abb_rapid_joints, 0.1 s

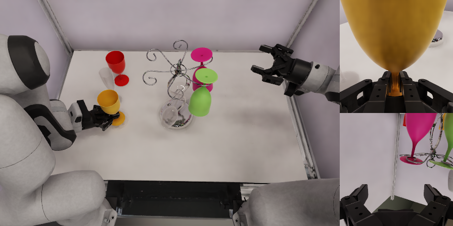R joints 6 -12 -35 -149 84 92 -9, 455 -266 366, 42 91 2, -90 42 -9, 85. L joints 13 20 10 -153 -95 112 126, 400 269 56, 46 -79 -42, -86 -51 1, 10. Camera -98 9 947, 50 2 -87, 3 -100 -1
T_ROB_R: MoveAbsJ [6.4,-11.6,-34.8,-149.2,84.1,92.4,-9.4], vmax, fine, tool0;
T_ROB_R: g_MoveTo 84.7;
T_ROB_L: MoveAbsJ [12.9,20.1,9.8,-152.7,-95.0,112.2,126.3], vmax, fine, tool0;
T_ROB_L: g_MoveTo 9.9;

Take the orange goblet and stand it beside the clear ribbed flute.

T_ROB_R: MoveAbsJ [6.3,-12.7,-34.7,-149.8,83.9,92.8,-9.1], vmax, fine, tool0;
T_ROB_R: g_MoveTo 85.0;
T_ROB_L: MoveAbsJ [12.9,20.4,9.8,-152.5,-95.1,112.1,126.3], vmax, fine, tool0;
T_ROB_L: g_MoveTo 0.0;
